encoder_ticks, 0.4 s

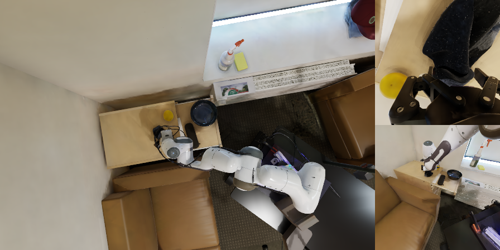R joints 18 71 0 -63 -26 156 44, 805 250 16, 44 -5 -90, 10 99 0, 89. Camera 624 148 1579, 5 -4 -100, -81 -58 -2
2256,2854,2046,1329,1752,3820,2550,89

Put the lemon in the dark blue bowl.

2257,2781,2047,1249,1743,3826,2560,90
